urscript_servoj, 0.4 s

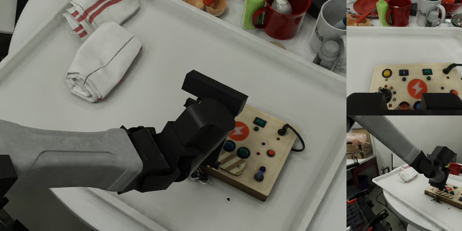R joints -26 132 87 6 -25 -19, 540 -192 55, 83 8 -56, 10 -100 0, 11. Camera 169 -383 817, 41 31 -86, 60 -80 0
servoj([-0.4478, 2.2962, 1.5209, 0.1078, -0.4440, -0.3247])
rq_move(216)

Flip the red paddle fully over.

servoj([-0.4482, 2.2941, 1.5242, 0.0980, -0.4479, -0.3190])
rq_move(255)
